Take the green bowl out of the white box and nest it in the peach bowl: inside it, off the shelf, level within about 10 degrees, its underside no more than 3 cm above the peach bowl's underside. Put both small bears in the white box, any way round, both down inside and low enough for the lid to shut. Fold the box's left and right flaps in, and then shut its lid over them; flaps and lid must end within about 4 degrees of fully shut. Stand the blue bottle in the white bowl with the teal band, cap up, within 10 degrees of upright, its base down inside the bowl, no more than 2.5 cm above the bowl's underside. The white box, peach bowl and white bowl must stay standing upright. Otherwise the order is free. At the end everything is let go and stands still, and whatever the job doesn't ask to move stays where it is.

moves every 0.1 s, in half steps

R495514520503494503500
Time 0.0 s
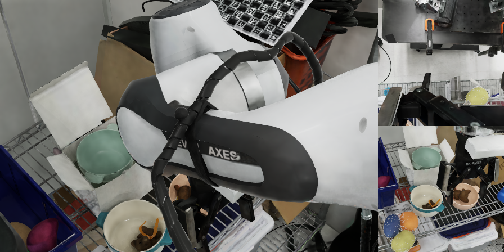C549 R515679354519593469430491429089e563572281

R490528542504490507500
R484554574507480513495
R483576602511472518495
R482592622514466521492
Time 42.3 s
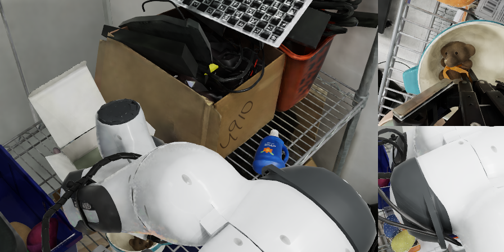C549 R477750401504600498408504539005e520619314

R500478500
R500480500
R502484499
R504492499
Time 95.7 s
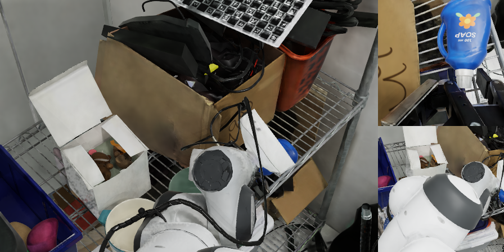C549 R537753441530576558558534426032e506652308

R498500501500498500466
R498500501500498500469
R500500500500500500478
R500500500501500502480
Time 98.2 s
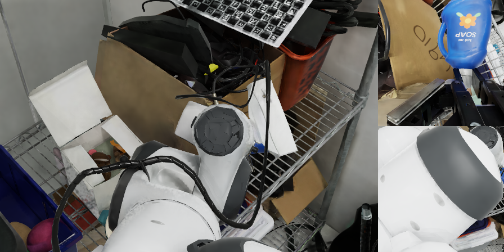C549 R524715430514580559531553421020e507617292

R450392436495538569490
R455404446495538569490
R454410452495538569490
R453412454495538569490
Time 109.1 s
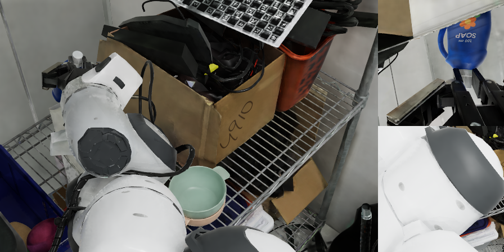C549 R449676444473537589404483478020e506621296

R584564371482500461490
R582576386482500463490
R575586414484500469490
R567590439485500475490
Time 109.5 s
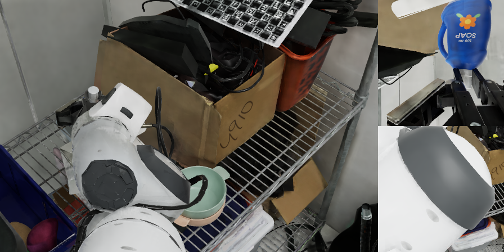C549 R458686431479546586402496478020e504616286

R542574454489500482490
R519560462493498487490
R504540468496498491490
R499526473497498495490
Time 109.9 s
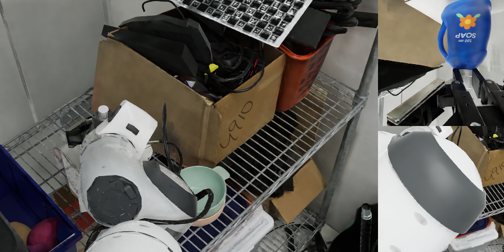C549 R460694428482549585402501478020e503617284

R503516479
R508510483
R509508485
R509508485
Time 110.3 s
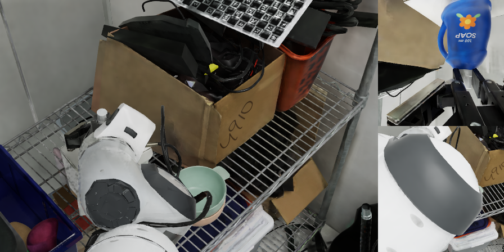C549 R460695427482549585402501478020e503618284

R509506485
R505504486
R504502491
R500498494
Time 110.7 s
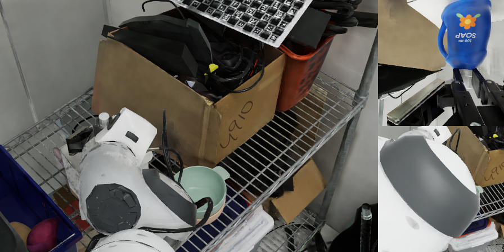C549 R461696426482550585402502478020e503618283

R501496498
R499496498
R499496498
hold
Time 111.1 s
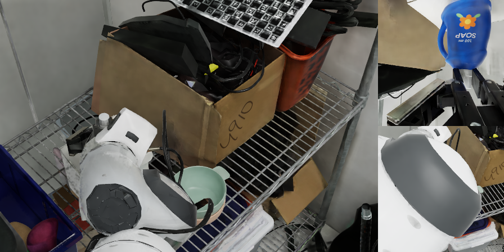C549 R461696425482550585402502478020e503617283

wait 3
R501502504
R501502504
R501502504
hold
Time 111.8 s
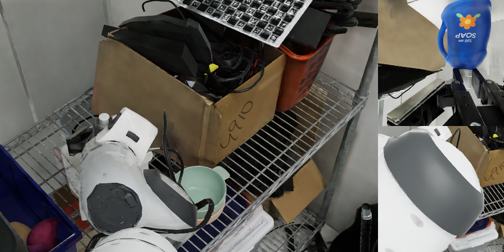C549 R461695425482550584402502478020e503616283

hold
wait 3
R505482495
R513466486
R524460471499502498490
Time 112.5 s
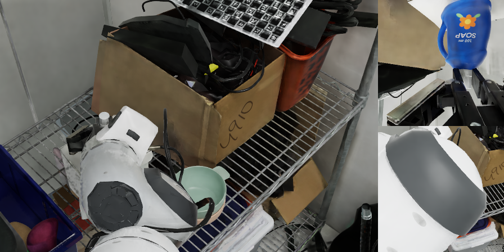C549 R462694425482550584402501478020e504615282

R532458457498504499490
R544476424495510497490
R552494398493514498490
R558508388491516498490
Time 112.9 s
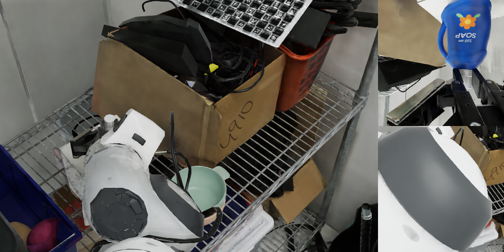C549 R466691417484551584402502480020e505611275

R560514387491518498490
R556534405491518498490
R553552424492518500490
R540574456494518502490
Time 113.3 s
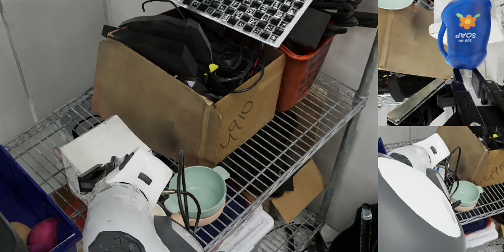C549 R471698403489556582401503485020e504610263

R528588482499516502490
R520578497501514502490
R516564504504512501490
R509534512507510502490
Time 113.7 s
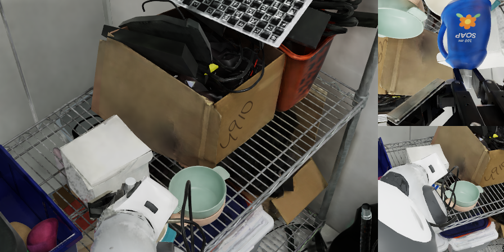C549 R475710398494559580401503490020e501615262

R503510518507508504490
R499494521507506504490
R497488519507504504490
R499488519507504504490
